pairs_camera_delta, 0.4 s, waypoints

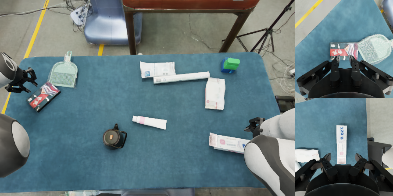R 378 164 668, 2 38 93, -17 91 -37, 80. L -550 -53 837, 0 36 93, 63 -73 28, 32. Camera 864, -1 -38 -92

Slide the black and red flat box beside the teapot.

R: position x=+0 y=+0 z=+0 | L: position x=-9 y=-8 z=+18 rotation rx=-1.4 ry=-0.6 rz=-2.4 grip=-1
